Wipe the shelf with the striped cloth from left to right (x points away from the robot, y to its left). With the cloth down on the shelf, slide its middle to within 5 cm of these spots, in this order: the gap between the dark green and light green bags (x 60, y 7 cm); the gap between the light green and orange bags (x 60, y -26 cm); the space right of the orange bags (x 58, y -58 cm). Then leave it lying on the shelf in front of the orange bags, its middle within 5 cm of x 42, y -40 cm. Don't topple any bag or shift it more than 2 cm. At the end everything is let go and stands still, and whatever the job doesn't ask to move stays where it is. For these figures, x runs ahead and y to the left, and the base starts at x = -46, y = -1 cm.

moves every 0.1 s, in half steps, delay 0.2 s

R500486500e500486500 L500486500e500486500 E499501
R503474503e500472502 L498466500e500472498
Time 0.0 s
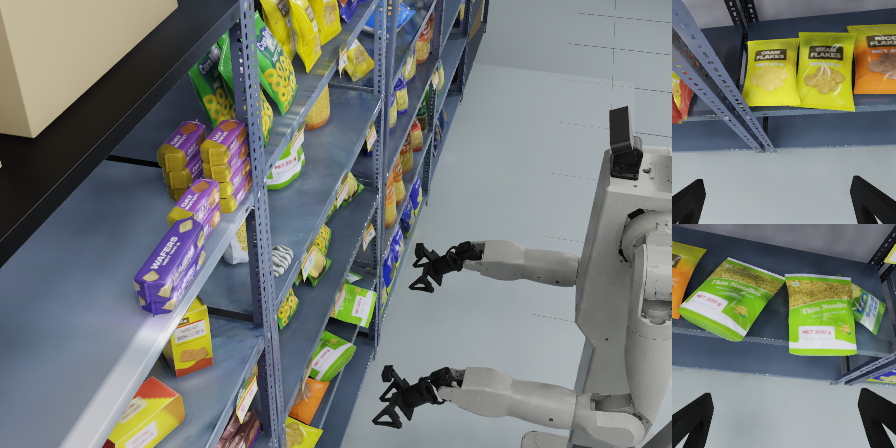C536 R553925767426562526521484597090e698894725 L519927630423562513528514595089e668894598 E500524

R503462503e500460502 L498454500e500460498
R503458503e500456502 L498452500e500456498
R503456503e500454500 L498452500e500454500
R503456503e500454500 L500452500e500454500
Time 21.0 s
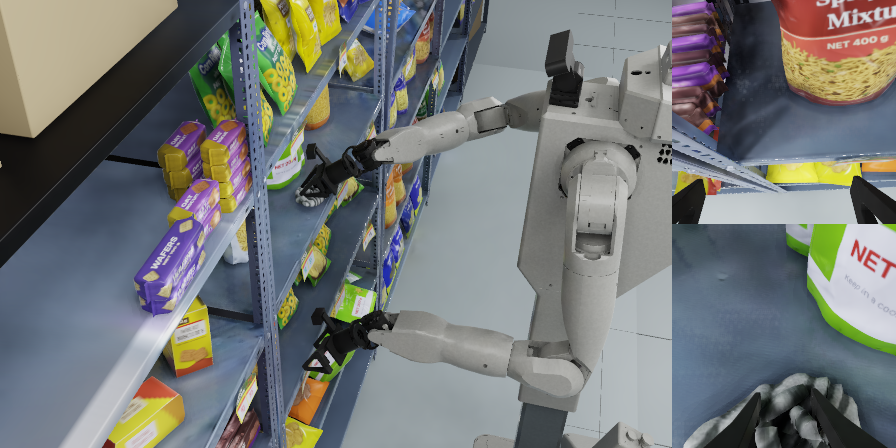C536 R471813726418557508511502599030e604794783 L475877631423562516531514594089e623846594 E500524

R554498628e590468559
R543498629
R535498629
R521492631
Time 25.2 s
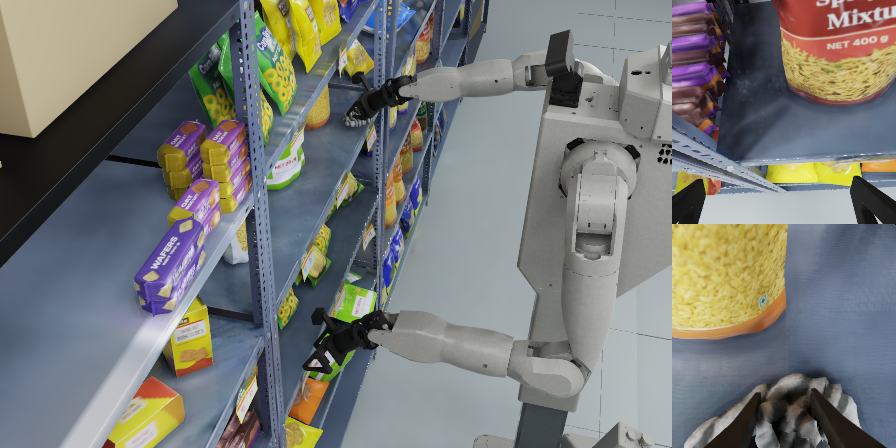C536 R503813837428558538548502588030e649771809 L475877631423562516531514594089e623846594 E500524

R446492601500510500490
R428492583499506502490
R410492562
R436492529
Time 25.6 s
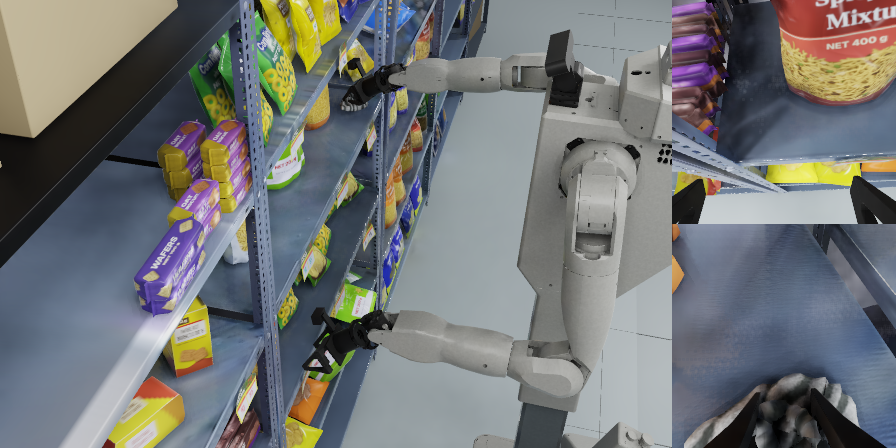C536 R497813864432558545556501583030e638774807 L475877631423562516531514594089e622846594 E500524

R431490520498498501490
R448492513
R442492523502500499490
R423494508501494502490
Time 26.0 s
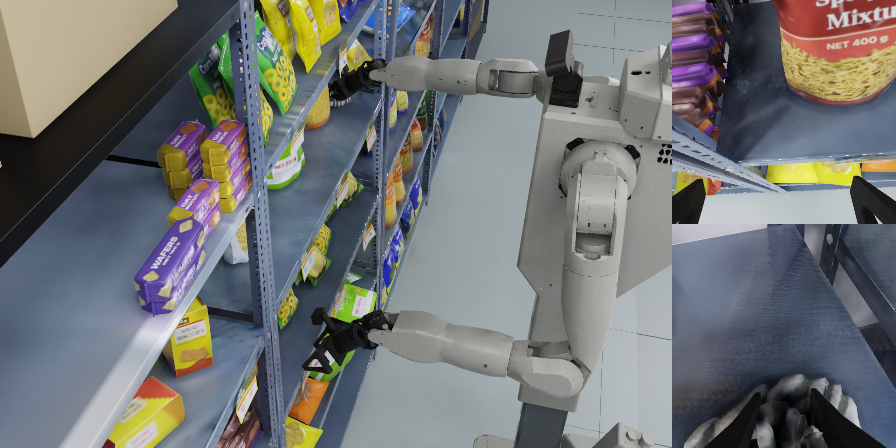C536 R485813871432557545556501583030e621775802 L475877631423562516531514594089e622846594 E500524

R431502507500496500490
R444502493498496501490
R480502489
R511504495500502500490
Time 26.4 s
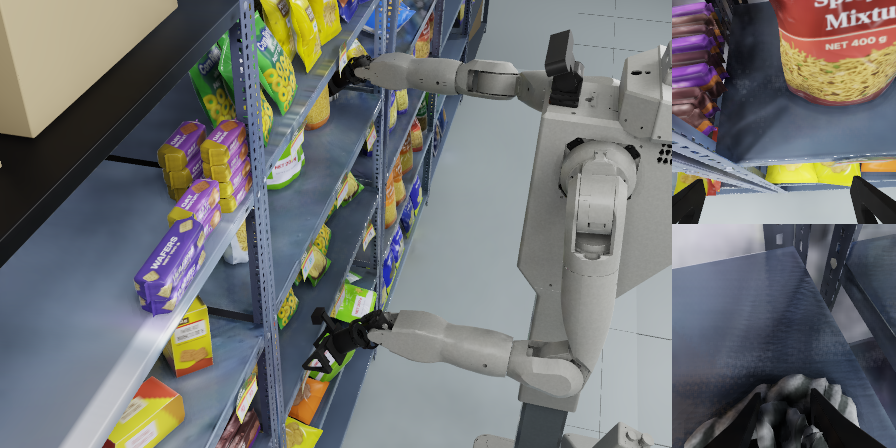C536 R474813872430557543553501585030e609775797 L475877631423562516531514594089e622846594 E500524

R552506493500506500490
R579508494499510498490
R597510483499508498490
R572510490501506498490
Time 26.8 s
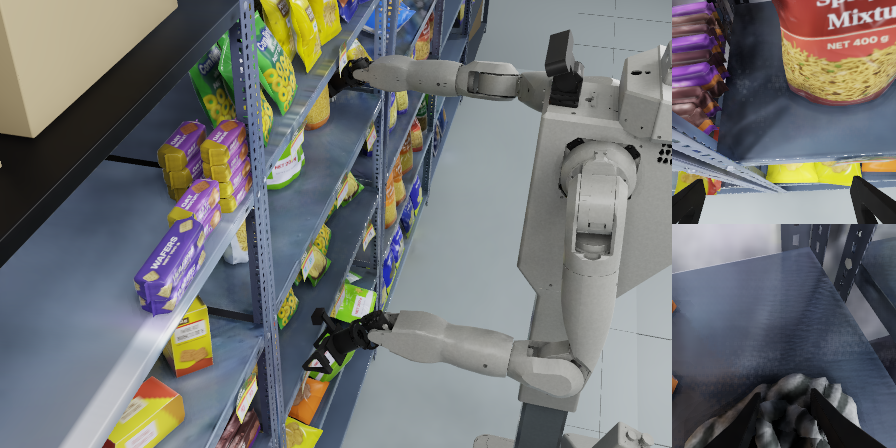C536 R478813868430556544554502584030e614776799 L475877631423562516531514594089e622846594 E500524

R577510480501504498490
R578508446
R584508415
R572506411
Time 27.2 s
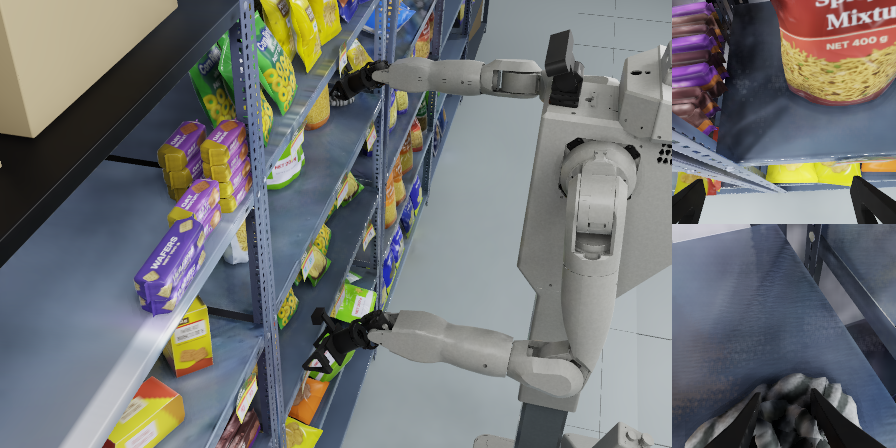C536 R493813863432556547558503581030e633776805 L475877631423562516531514594089e622846594 E500524

R553504403501496496490
R523502391499492498490
R500500385498490501490
R479500385498492501490
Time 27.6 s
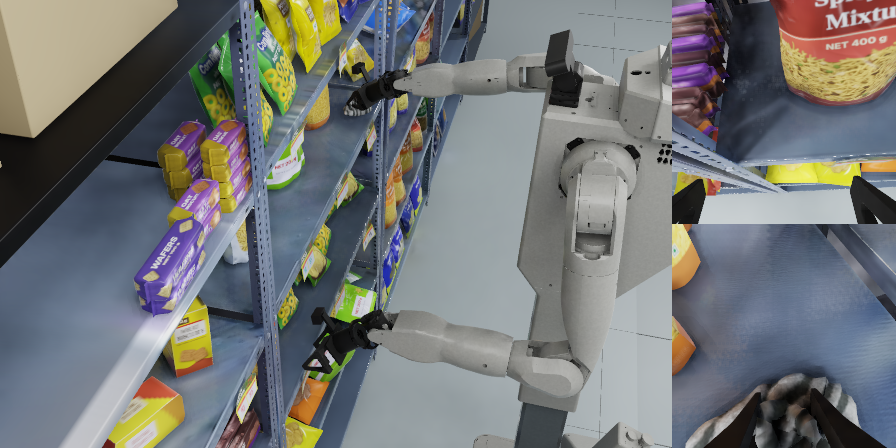C536 R504813846432557547557501582030e647773808 L475877631423562516531514594089e622846594 E500524

R467500385498492501490
R457500394498492501490
R455498401496492501490
R465500429
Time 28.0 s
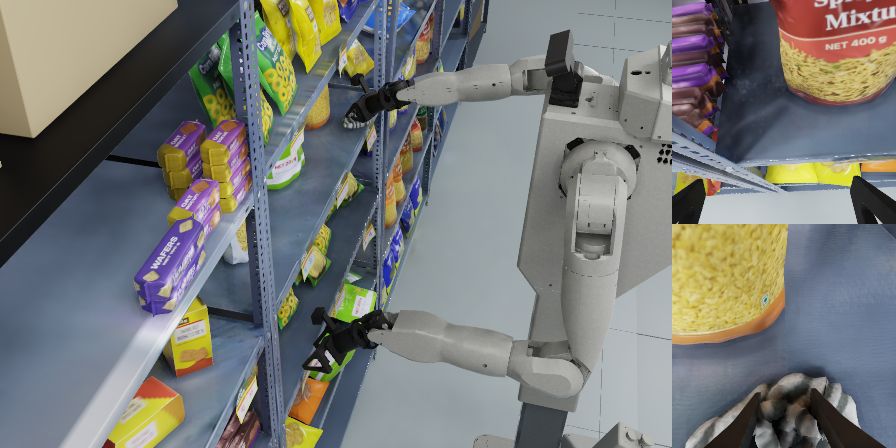C536 R500813827431557545554500584030e646775807 L475877631423562516531514594089e622846594 E500524

R475498451
R487498477
R494498487
R498498492
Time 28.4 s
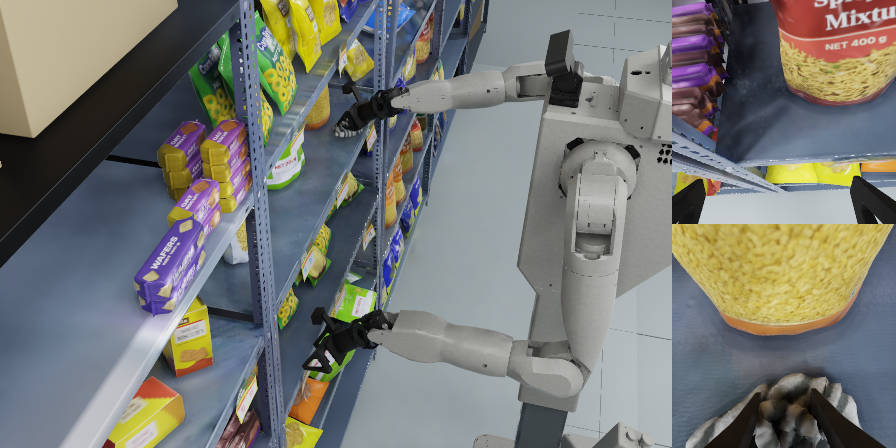C536 R495813818430557543553501585030e642779806 L475877631423562516531514594089e622846594 E500524

R498498494
R498498494
R498498494
R498498494
R498498494
R499498496
hold
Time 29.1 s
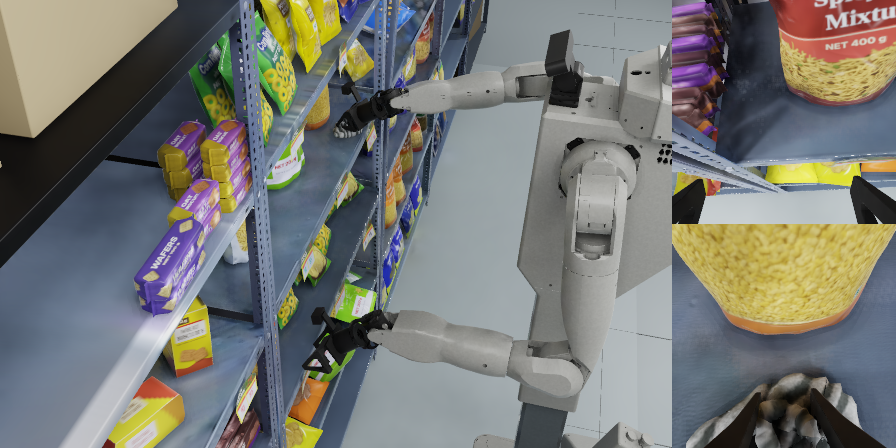C536 R495813818430557543553501585030e641779806 L475877631423562516531514594089e622846594 E500524

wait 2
R500494500
R500492500
R500492500500500500518
R501494502500500500518
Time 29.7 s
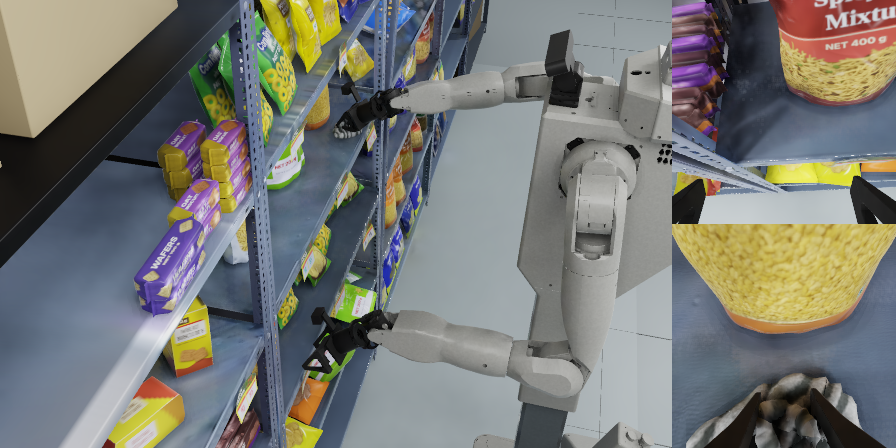C536 R495813817430557542552502585030e641779806 L475877631423562516531514594089e622846594 E500524

R501494502502500499517
R502496506502500499505
R501494504
R501496504
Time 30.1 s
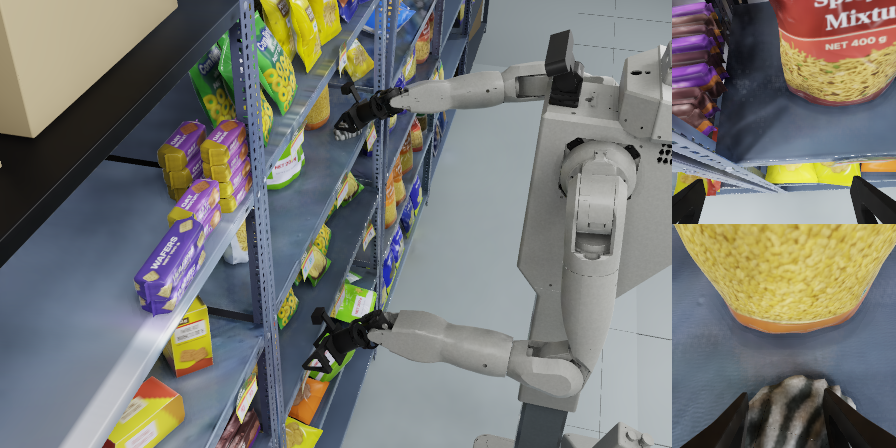C536 R495813816430558542552502585046e641779806 L475877631423562516531514594089e622846594 E500524

R501496502
R501484502
R501474502
R505456496500500500507
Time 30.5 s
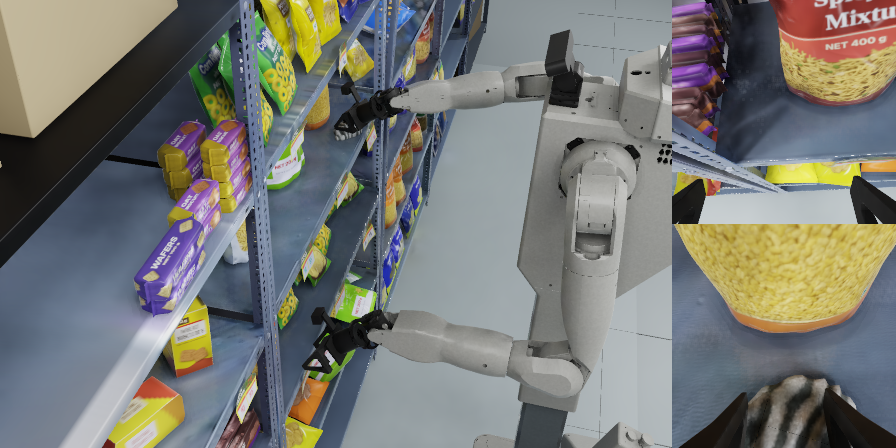C536 R495813816430558541552502586047e641778806 L475877631423562516531514594089e622846594 E500524

R509440495500500500507
R517438493501500502513
R521448494501502502510
R542468479500502500518
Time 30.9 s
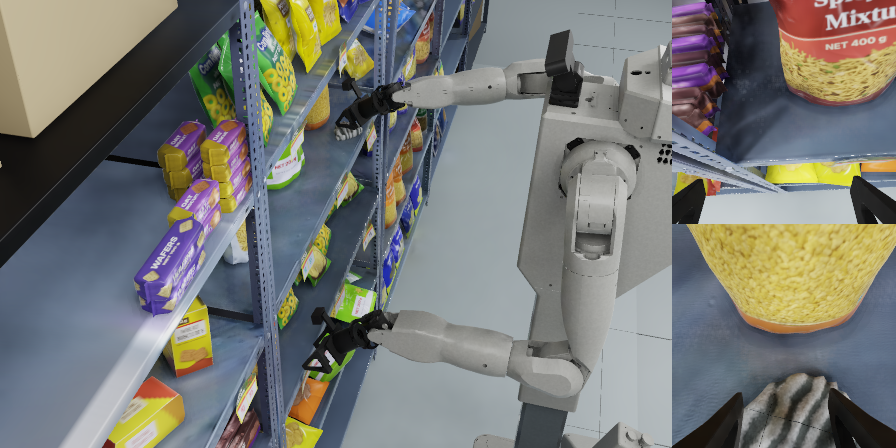C536 R496805815430558541551501586056e643776807 L475877631423562516531514594089e622846594 E500524

R557476467500500500513
R567486460500498500517
R572490467500500500511
R563492471500502500512
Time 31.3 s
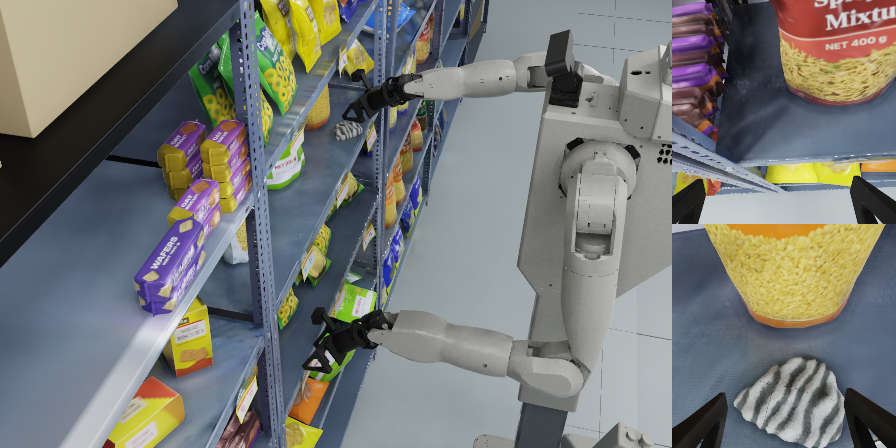C536 R504800809430558541551501586074e648772809 L475877631423562516531514594089e622846594 E500524

R553494474500502500507
R535492484501502502506
R523494487
R512498497
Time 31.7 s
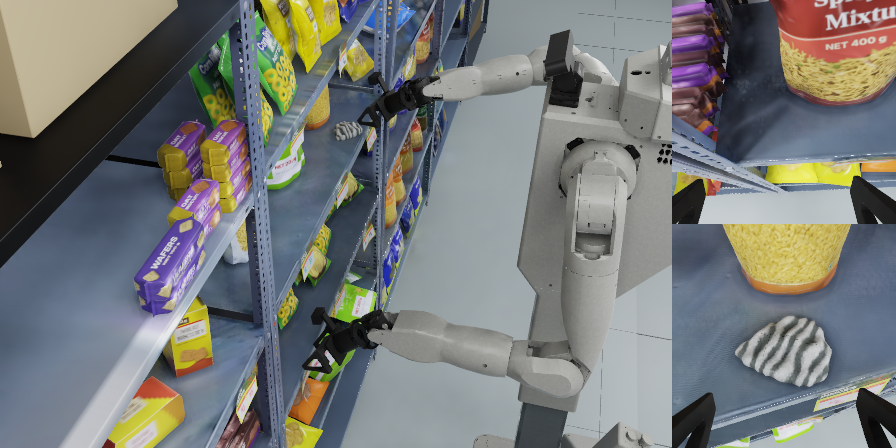C536 R516799803430558541551501586088e658766811 L475877631423562516531514594089e622846594 E500524

R506498498
R502496501
R502496501
hold
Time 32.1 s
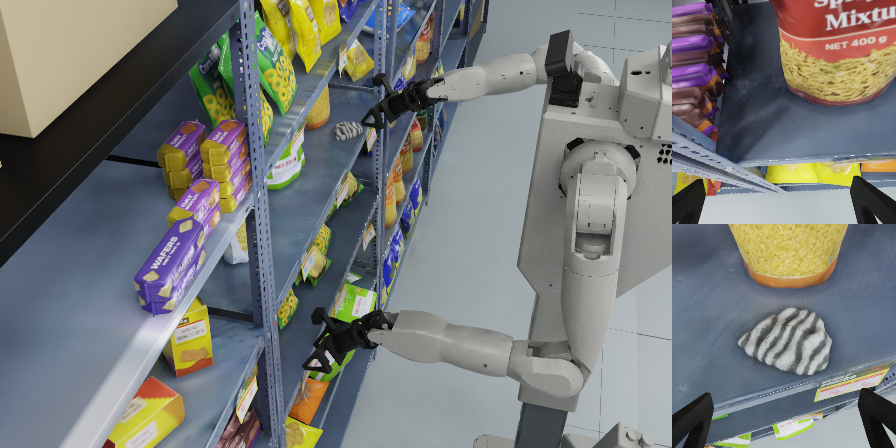C536 R517799802430558542552501586089e659765811 L475877631423562516531514594089e622846594 E500524

hold
hold
hold
hold
hold
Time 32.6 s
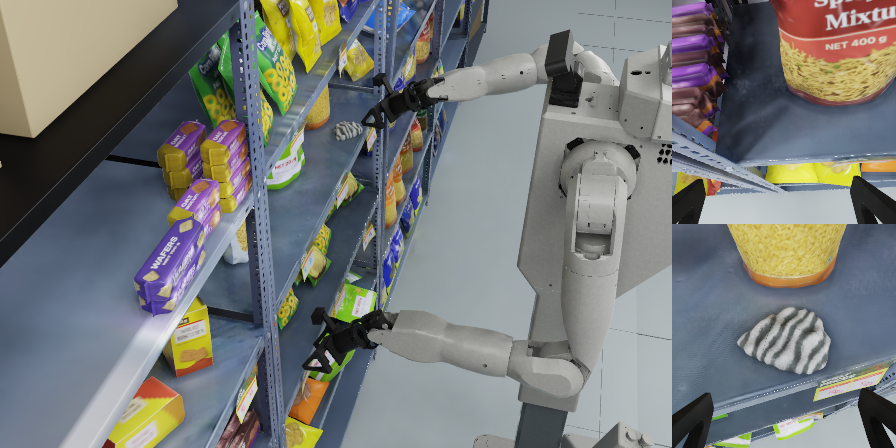C536 R517799802430558542552501585089e660765811 L475877631423562516531514594089e622846594 E500524

hold
hold
hold
hold
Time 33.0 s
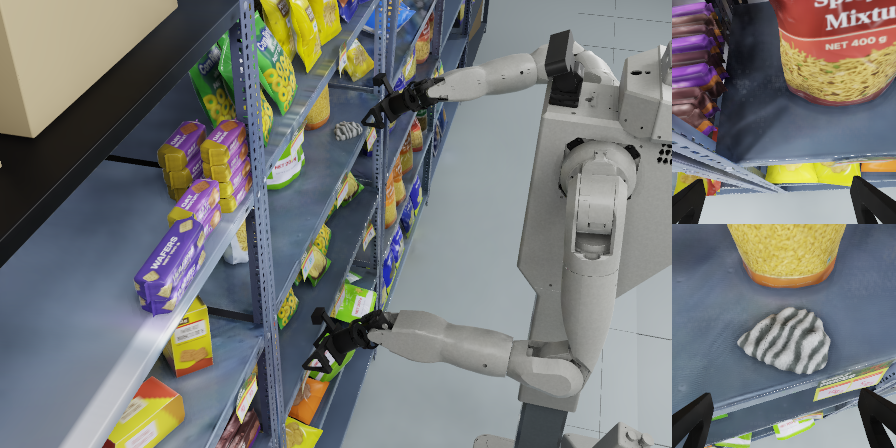C536 R517799802430558542552502585089e660765811 L475877631423562516531514594089e622846594 E500524

hold
hold
hold
hold
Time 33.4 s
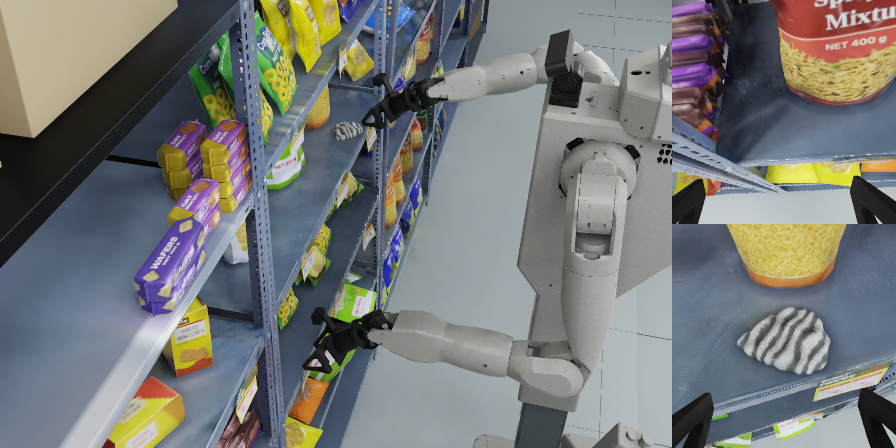C536 R517799802430558542552502585089e660765811 L475877631423562516531514594089e622846594 E500524

done
